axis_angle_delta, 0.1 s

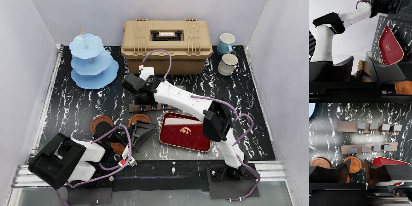R 318 58 122, 57 -4 -82, -2 -100 3, 47. L 146 39 177, -16 -99 6, -2 -6 -100, 48. Camera -164 50 946, 49 -3 -87, -5 -100 0

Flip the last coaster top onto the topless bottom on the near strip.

done
